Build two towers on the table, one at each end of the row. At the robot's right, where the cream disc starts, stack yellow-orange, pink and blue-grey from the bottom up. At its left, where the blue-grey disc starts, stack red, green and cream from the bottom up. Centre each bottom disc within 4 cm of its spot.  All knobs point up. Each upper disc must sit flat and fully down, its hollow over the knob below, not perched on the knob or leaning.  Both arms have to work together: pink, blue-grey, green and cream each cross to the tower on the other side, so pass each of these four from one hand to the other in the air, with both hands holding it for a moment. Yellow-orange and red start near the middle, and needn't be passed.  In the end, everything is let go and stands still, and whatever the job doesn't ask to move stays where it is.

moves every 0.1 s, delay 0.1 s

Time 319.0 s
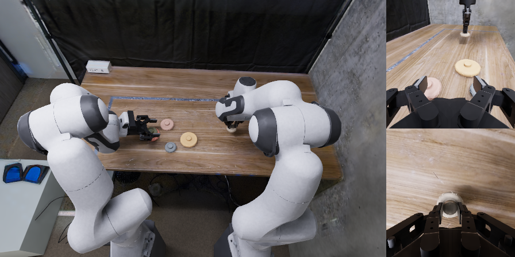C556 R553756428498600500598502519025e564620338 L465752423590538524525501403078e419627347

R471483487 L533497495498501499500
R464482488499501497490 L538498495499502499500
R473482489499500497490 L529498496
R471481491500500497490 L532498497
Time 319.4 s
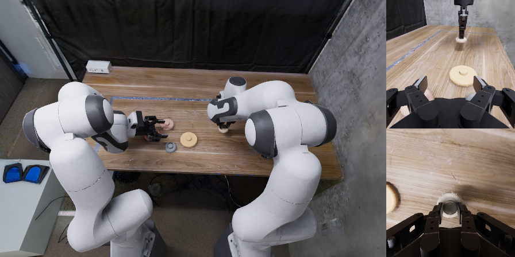C556 R542755427497600499598503518025e561619337 L475752421590537521523500403078e423626347

R471481492500500497490 L534498498500502500500
R466481492500501496490 L539498497
R476483493500501496490 L530498498
R473483493500500496490 L532498499501502500500
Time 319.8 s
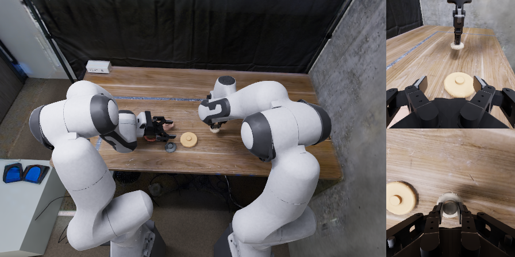C556 R531753426497600499598503518025e558619337 L485752421590538520522499402078e426626348

R472484493500500497490 L533498501
R467484494501500497490 L537497502501502500500
R476486495501501496490 L530498502
R478488494500501496490 L528498503
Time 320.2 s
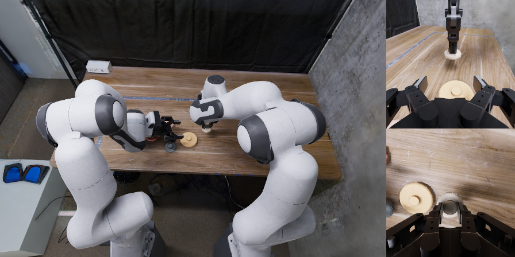C556 R520751425497600500598503519025e555619336 L495752420591538518520499402078e429626349

R481490495500501496490 L524498507501501499500
R483491496500500496490 L523498509
R484492497500500496490 L521498510
R490493498500500497490 L517499510
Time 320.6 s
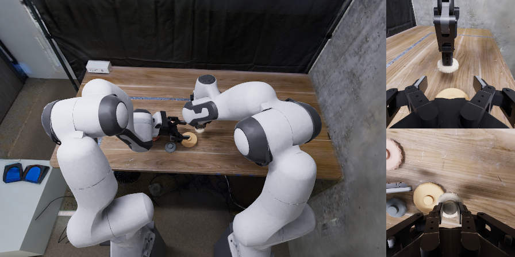C556 R512750423497600499598503518025e553619336 L501751419591539517519499402078e432626349

R493493498501500497490 L515500510
R496494498501501496490 L514501511
R497493497501501496490 L514501511
R496493497501501496490 L514501511
